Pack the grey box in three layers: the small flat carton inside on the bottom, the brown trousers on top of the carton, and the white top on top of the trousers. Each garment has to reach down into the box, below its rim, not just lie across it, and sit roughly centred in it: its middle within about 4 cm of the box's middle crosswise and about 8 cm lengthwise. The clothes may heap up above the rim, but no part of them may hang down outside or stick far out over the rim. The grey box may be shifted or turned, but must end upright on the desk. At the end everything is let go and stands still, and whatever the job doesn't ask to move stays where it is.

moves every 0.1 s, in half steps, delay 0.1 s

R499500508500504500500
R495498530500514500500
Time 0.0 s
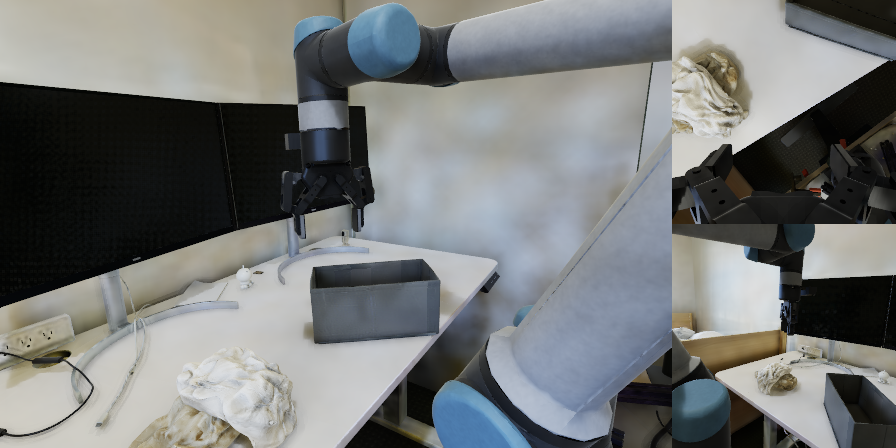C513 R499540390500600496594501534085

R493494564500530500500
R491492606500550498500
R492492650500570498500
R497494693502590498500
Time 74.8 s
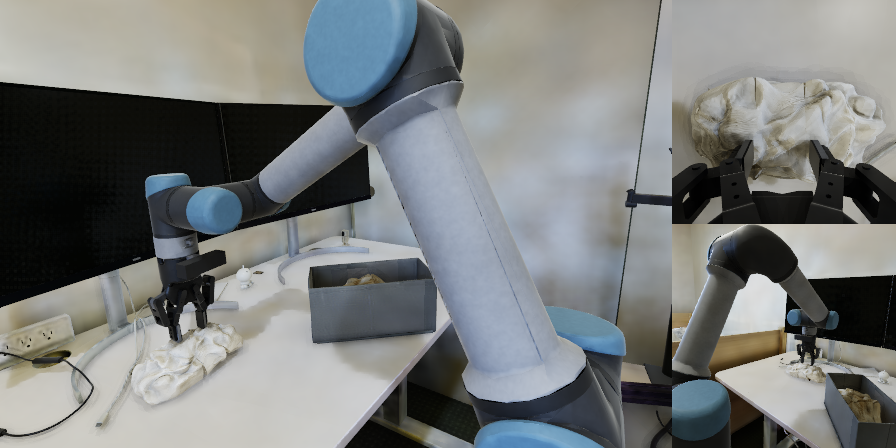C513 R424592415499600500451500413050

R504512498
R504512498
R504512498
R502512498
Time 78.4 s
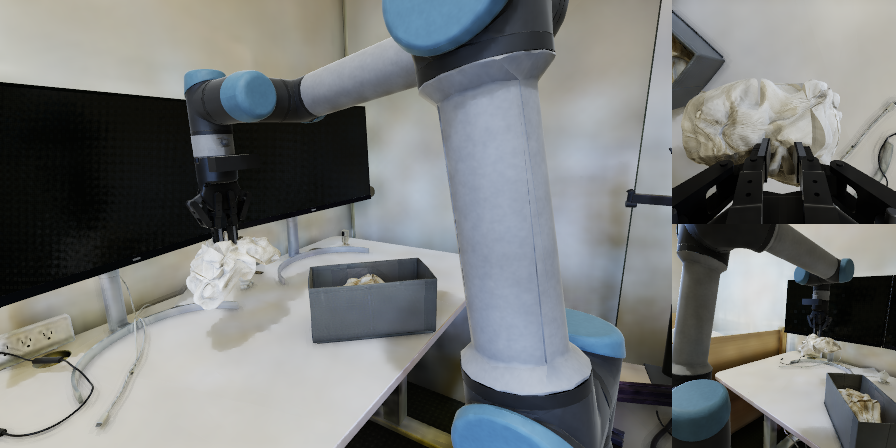C513 R446547424501600500433500426020

R510470501
R504482500
R500486502
R500490502
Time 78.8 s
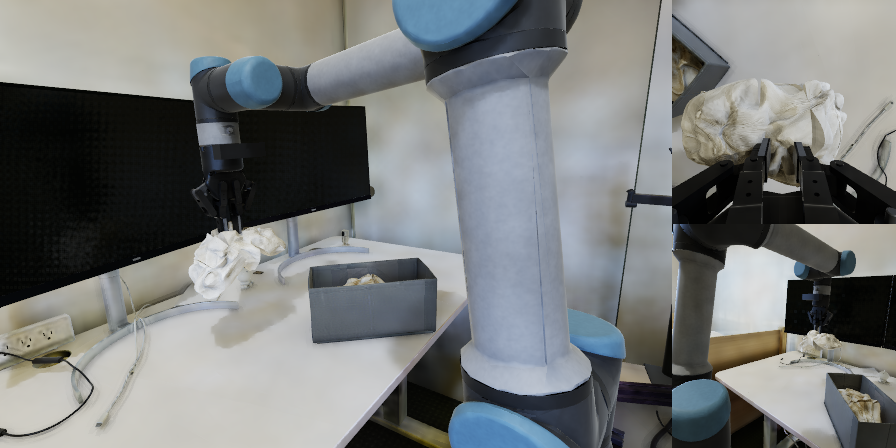C513 R448543424500600499432500427020

R500494502
R500496500
R500500500
hold
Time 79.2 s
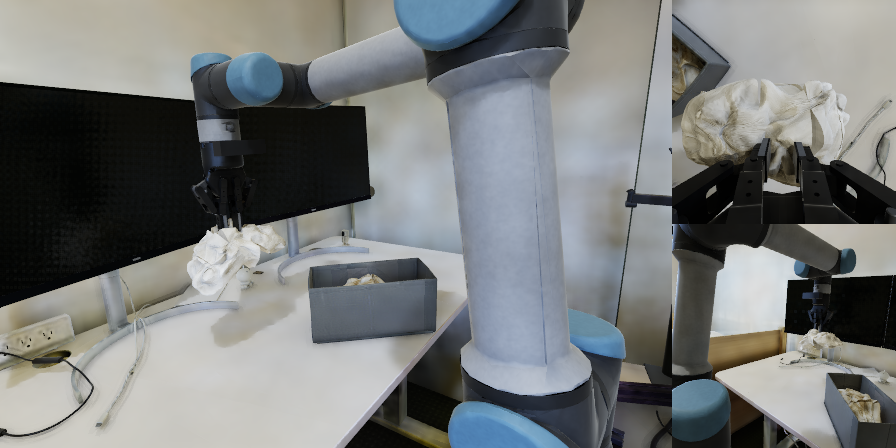C513 R448541424500600499431500427020

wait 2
R517502514500506498490
R563500551500520498490
R632498597500542498490
R711500636500566498490
R689500615500558500490
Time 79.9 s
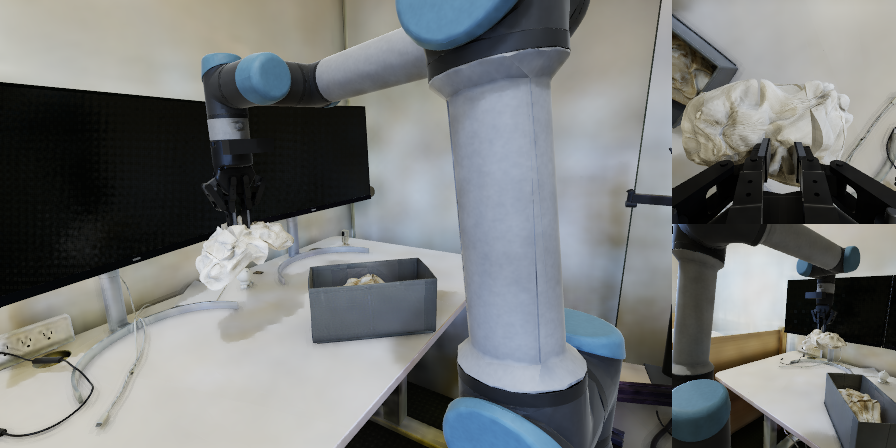C513 R455541429500600500426500433020

R736504622500572500490
R765508611500580500490
R718508584500566500490
R732510570500570500482
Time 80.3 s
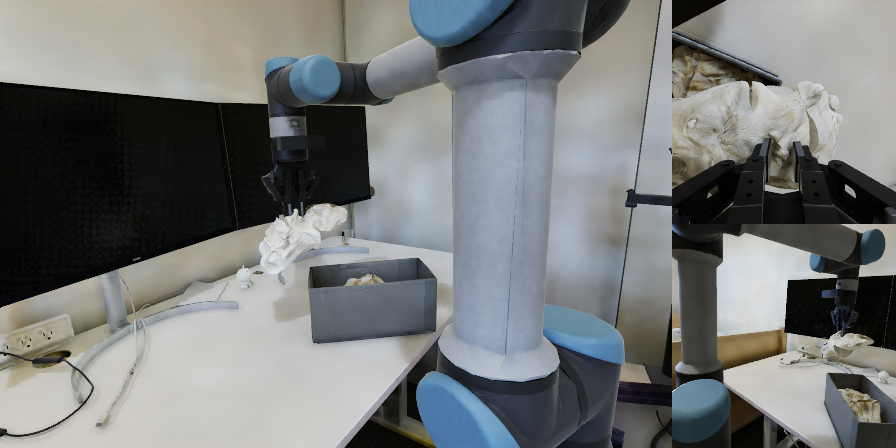C513 R482541445500600500410500457018

R714512549500566500482
R681512534500556500482
R631512518500540500490
R580510509500524500490
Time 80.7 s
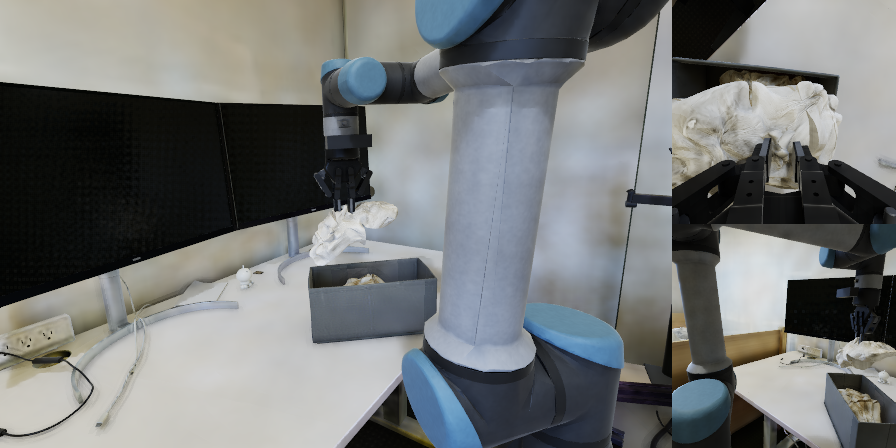C513 R507542452500600500402500483018

R542508503500514500490
R520506500498506500490
R510504499
R504504498
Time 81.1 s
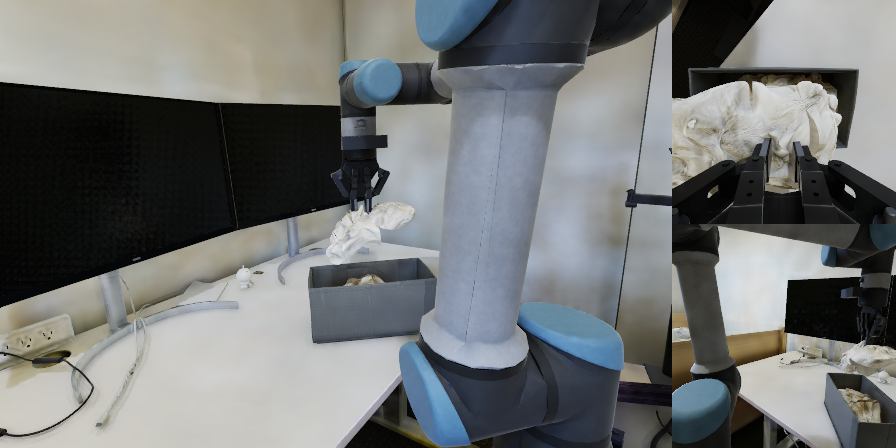C513 R515542453500600500400500490018

R502504498
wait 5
R498512500
R498524502
R498530502502498500490
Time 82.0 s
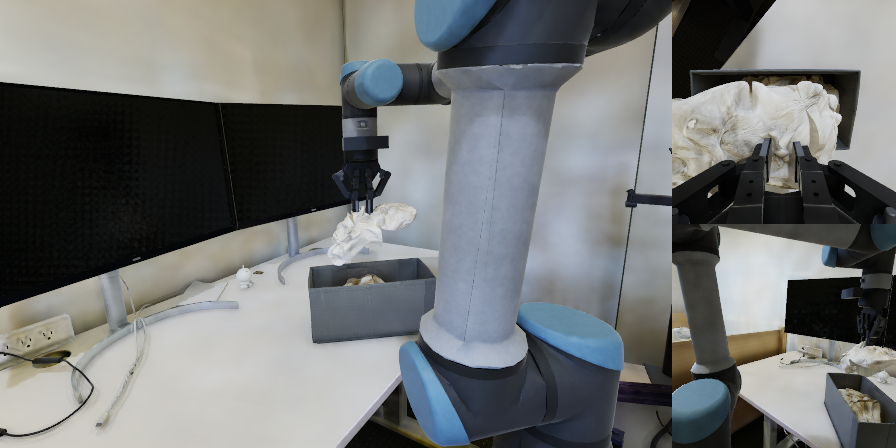C513 R515543453500600499400500491018

R498536502
R498542502
R498544502
R500548502
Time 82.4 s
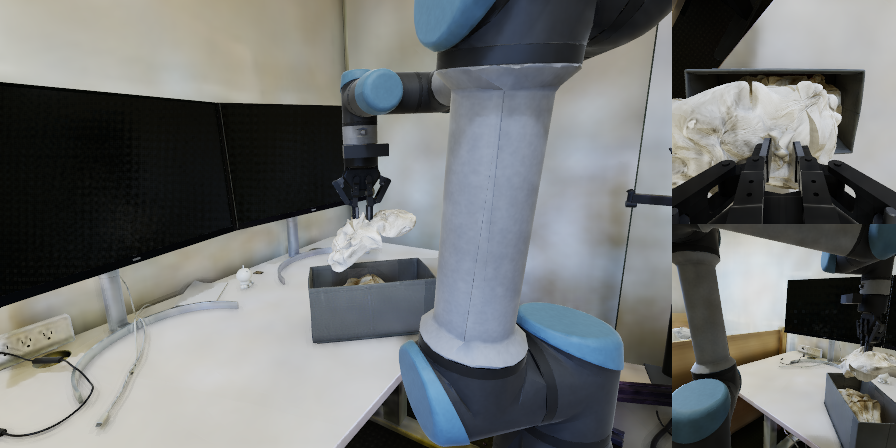C513 R515547453500600500400500490018

R500548502
R500538502
R500538502
R500540502
